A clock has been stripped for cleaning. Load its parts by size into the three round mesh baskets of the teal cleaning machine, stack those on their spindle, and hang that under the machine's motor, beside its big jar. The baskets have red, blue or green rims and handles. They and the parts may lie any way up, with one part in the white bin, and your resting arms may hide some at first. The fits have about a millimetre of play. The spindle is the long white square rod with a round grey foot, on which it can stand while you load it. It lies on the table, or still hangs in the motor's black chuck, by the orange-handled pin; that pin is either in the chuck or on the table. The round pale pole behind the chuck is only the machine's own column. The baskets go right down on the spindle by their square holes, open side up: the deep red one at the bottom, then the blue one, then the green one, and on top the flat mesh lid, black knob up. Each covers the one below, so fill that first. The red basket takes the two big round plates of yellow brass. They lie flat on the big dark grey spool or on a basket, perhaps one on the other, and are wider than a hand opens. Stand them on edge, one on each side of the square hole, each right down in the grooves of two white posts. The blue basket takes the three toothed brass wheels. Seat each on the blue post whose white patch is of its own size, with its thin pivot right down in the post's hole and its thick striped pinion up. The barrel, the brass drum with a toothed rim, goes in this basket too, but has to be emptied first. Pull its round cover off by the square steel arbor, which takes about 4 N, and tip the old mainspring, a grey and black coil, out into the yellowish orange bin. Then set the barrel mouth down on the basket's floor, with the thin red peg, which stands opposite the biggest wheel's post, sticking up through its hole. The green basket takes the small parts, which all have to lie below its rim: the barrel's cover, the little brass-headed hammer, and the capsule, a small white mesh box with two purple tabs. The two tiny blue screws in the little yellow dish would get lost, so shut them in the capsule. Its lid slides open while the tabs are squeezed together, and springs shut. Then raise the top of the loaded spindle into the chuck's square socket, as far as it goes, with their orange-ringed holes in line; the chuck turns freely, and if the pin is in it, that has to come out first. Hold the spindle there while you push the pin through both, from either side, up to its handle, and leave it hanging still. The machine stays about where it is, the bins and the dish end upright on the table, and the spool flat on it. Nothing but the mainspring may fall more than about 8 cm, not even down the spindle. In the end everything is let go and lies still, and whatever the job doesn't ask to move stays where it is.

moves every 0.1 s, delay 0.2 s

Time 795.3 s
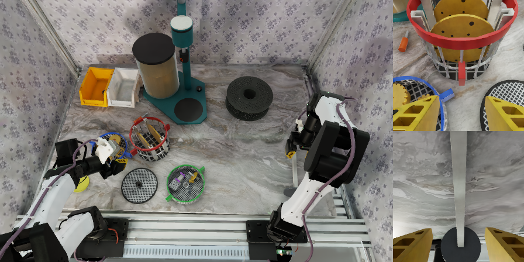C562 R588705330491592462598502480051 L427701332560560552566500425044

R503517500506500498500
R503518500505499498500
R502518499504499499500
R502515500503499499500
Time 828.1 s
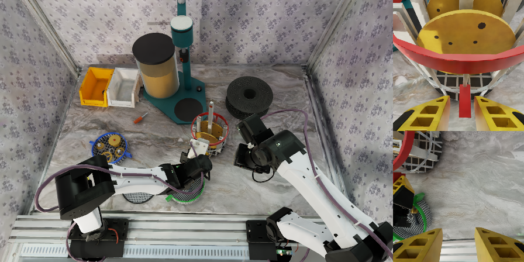C562 R533681317485597521596520479031 L500707338529560575593501463022

L502498501
L502498501
L501498502
L501499501
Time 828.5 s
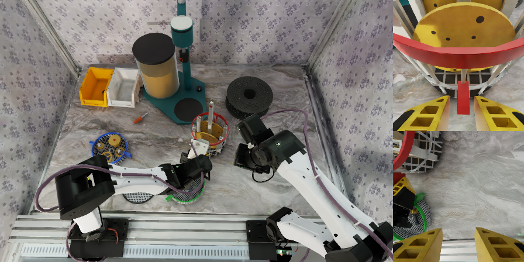C562 R533681317485597521596520479031 L500708338530560574593500462022

L500499501
hold
R500500500500500500513 L493496496500499502500
R500500500500500500513 L487494491499498504500
R498499503501500501507 L481491481497499505500
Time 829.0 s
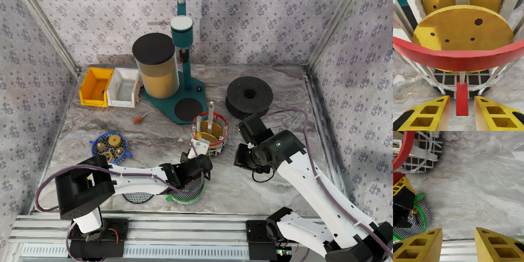C562 R533681317485597521596520479036 L500708338530560574593501462022

R497498506503500501500 L478485471495500505500
R487505514507497500500 L471478459490503503500
R476511522511493500500 L462480450485506503500
R455514527516485502500 L446479448479506504500
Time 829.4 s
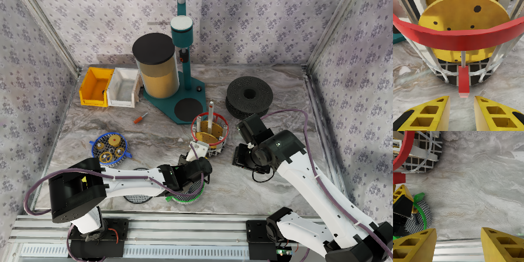C562 R533680318485596522596520480043 L497704331529565571592502460022

R441516528519479503500 L436477449476506504500
R427516526522473504500 L433467448474506502500
R418515526524470506500 L433461446474508500500
R414516525525468506500 L433459446474509500500
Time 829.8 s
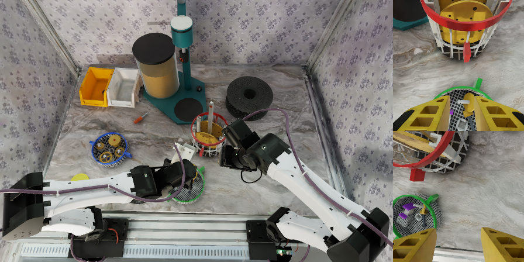C562 R518685321476593528597524502043 L484689318537574556588491454022

R413516524525467506500 L438454446476511499500
R408510522526465509500 L445456453479509497500
R403503520526463512500 L451462460482507497500
R403503519525463513500 L465479473487504500500
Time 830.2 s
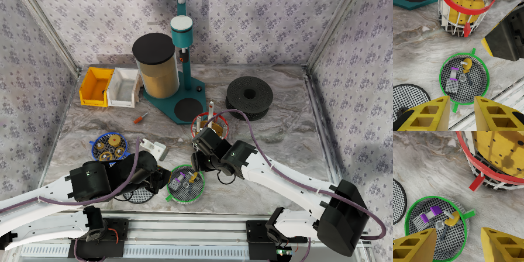C562 R494693324462587532589524540043 L468670305547580538584474452022

R402501517525462513500 L478491483492503501500
R402501516525462513500 L488502489495503502500
R404503514525462513500 L492503493497502501500
R409507513522464511500 L495500495
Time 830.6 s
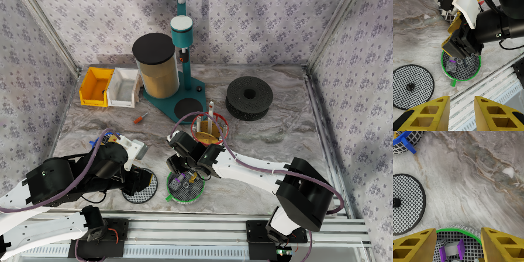C562 R470700329448580530568517571043 L460663301548582530583469454022

R413512512520467510500 L496499496
R425514512517473508500 L497499497
R436516511513479507500 L497498497
R452504509511485507500 L497498497
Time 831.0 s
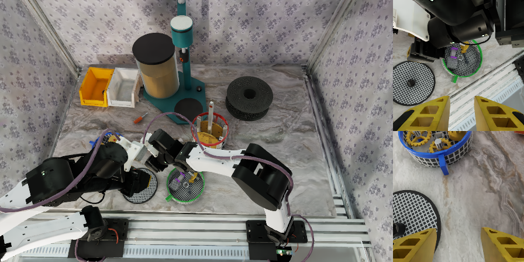C562 R447708334437574523542507590043 L459664300548583529583468454022

R463493507509490508500 L497499498
R474488503507493508500 L498500499
R478490500505495508500
R482496499504496506500
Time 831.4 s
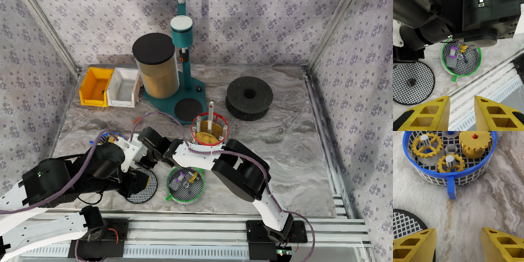C562 R439709337434572522533502594043 L458663300549582529582467453022

R484498498503497506500
R484498498503497506500
R484498498503497505500
R486499498502497505500
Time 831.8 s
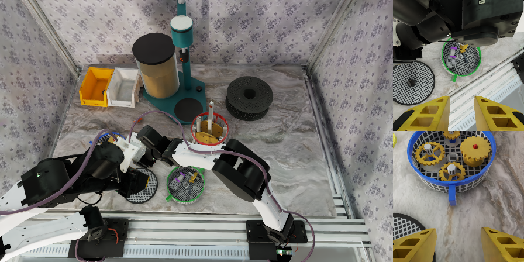C562 R438709337433571522532501595043 L459663300549582529582467453022

R490498499502498504500
R494497501501499503500
R497496502
R499499501
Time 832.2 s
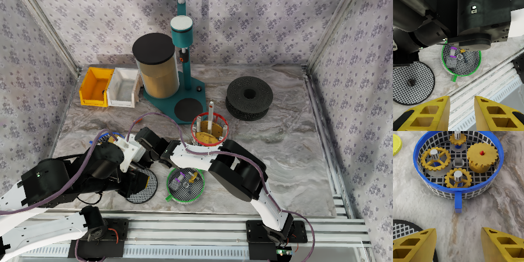C562 R435709337430568521530501596043 L458663300549582529582467453022

hold
hold
R501502501
R501501500
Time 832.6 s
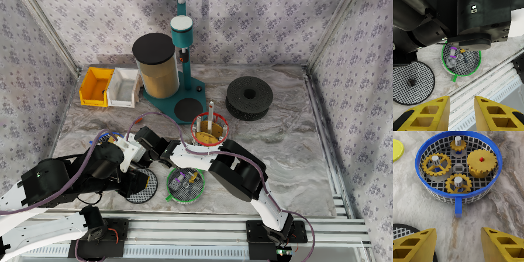C562 R434708337429567521529501596043 L458663300549582529582468453022

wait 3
R499503503500502499500
R497506505500503499500
R492512505
R489518504499502499500
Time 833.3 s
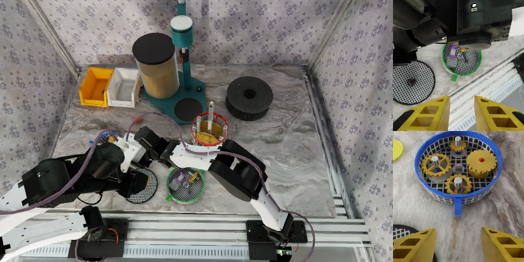C562 R433708337429567521529501596043 L458663300549582529582468453022

R487520504
R485517504500501500500
R486513504
R487509504500501500500
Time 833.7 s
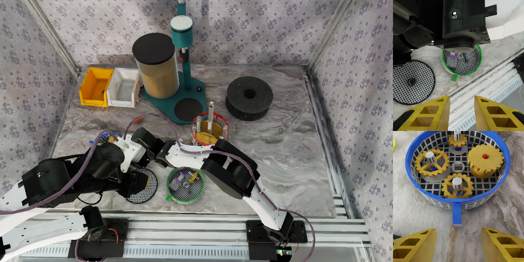C562 R430715338430568520529501596043 L458663300549582529582468453022

R490505503
R492503503501502501500
R498503500
R500504500
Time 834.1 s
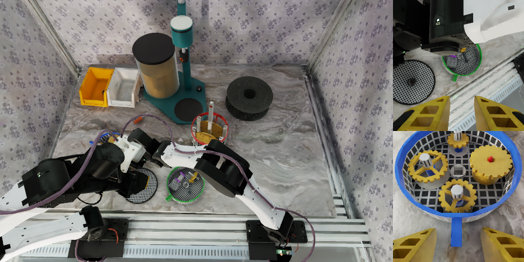C562 R426716340429567520528501596043 L458663300549582529582468453022

R500504500
R500504501
R500504501
R500504501
R501503501
hold
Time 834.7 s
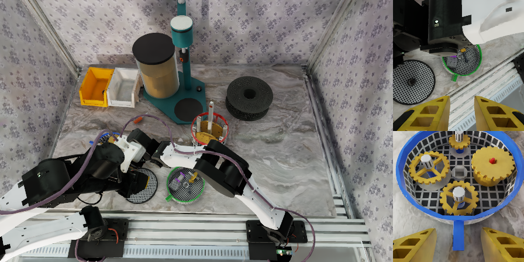C562 R425717339429567520528501596043 L458663300549582529582468453022

R501501501
R502502501
R502502500
R502502500
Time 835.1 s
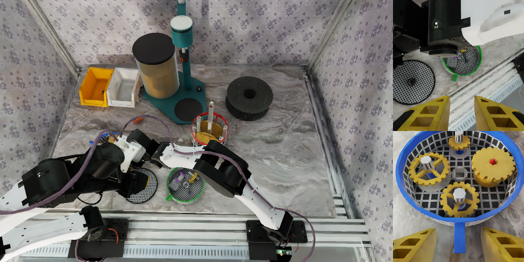C562 R425717339429567521529501596043 L458663300549582529582468453022

R502502499
R502502499
R502502499
R501502499
R501502499
R501502499
R501502499
R501502499
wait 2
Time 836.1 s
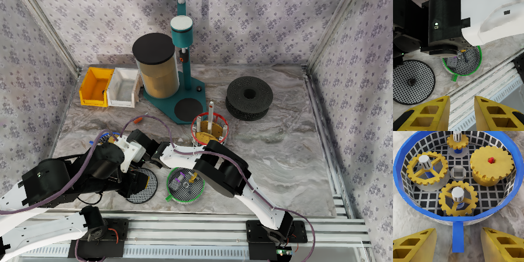C562 R425717340429567521530501595043 L458663300549582529582468453022

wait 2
R500500500500499500460
R500500500500499500460
R500500500500499500479
R500500500500500500492
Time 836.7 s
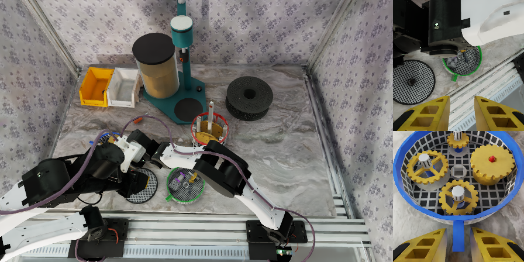C562 R425717339429567521530501595009 L458663300549582529582468453022

R500500500500500500492
R500500500500500500492
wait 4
R503492498499500498492 L505504507506498499522
R506484496498499497492 L509508514512496498522
R517476495497497496492 L511520510517498498511
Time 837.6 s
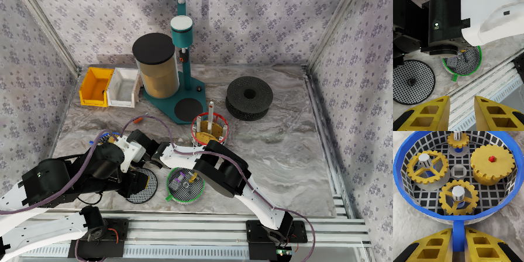C562 R425717339429567521530501595009 L459664300549583529582468453033

R528469494495496494492 L511525506520500497500
R541450494495496494492 L512535496522504496500
R548433495495496496491 L514542492523506495500
R554417500497498499491 L516552488522509498500
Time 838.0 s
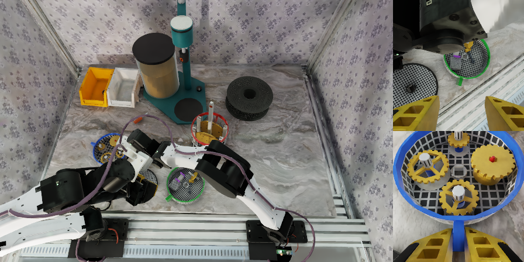C562 R430715337432572518528502596009 L461678297547580536580478444043

R553403503500498503491 L517556488520509500500
R555399503502497506491 L515548494518508501500
R558403500502496507491 L512541499516507502500
R566415497500496505491 L510520505510503499500
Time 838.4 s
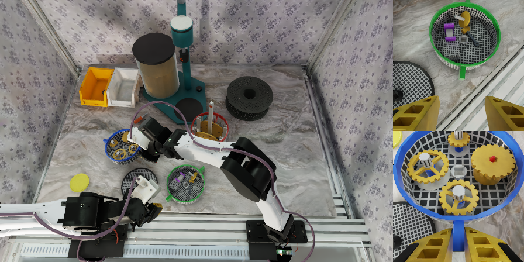C562 R447696338436575516529504595009 L462702289548578539569494428043

R571426494498496504491 L510505507506501497500
R573426492499496504491 L510493508504500495500
R572422491500495505491 L508493507504500497500
R571421488501495506491 L504495505503500498500
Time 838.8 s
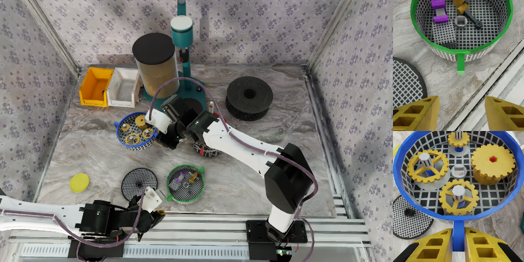C562 R467675342435574517531505595009 L463709289548577542567499426043

R569420486501494507491 L503496504
R567417485503493508491 L502496504
R566417483504492509491 L501497504
R567428488505493509491 L501498503
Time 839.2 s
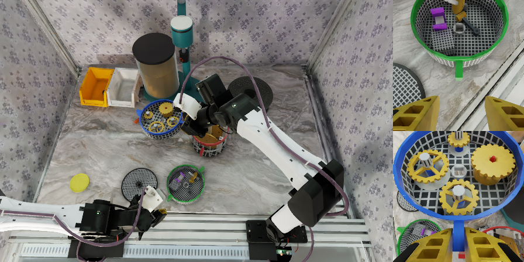C562 R490659344435574518533506594009 L464709290549576542567498425043

R567440493505494509491 L501498502
R565459496506496506491 L500499502
R560472499507498505491 L500499502
R539490494505497504491 L499499502
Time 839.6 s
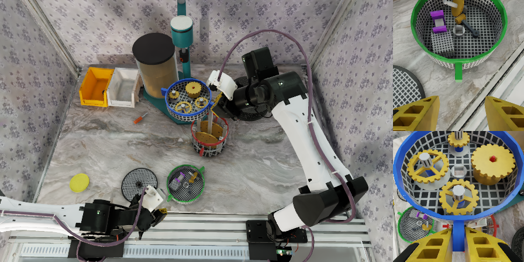C562 R514643350434571525537502593009 L464709290549576542566499425043

R521499490503497505491
R504499486501495506491
R497493484502495507491
R498489484502496504491
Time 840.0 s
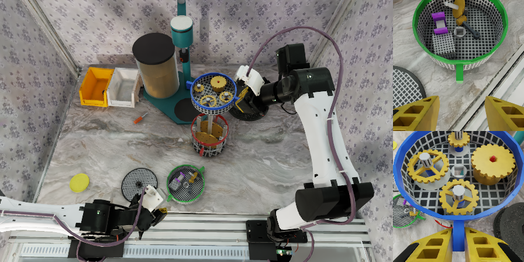C562 R525646353434570527539501592009 L464708290549575543567499425043

R499489485502497504491
R499488485501497503491
R500488485501497504491
R500488485501497503491
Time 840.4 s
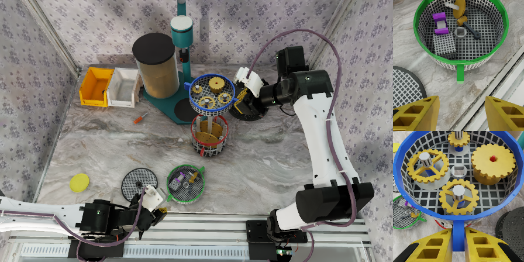C562 R525647353434570527538501592009 L464708290549575544567499425043

R500488485501498504491
R499488485500498504491
R499488487500498504491
R498490492501498503491
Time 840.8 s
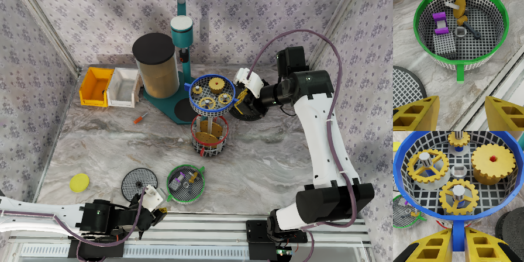C562 R525646351433570526537501593009 L464708290549575544567500425043

R498493497
R498495501
R499495502
R500496502
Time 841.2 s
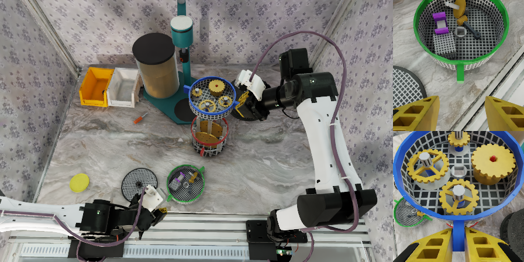C562 R525645348431568525536502593009 L464708290549575544567500425043

R500496502
R500496503
R500497502
R500498502
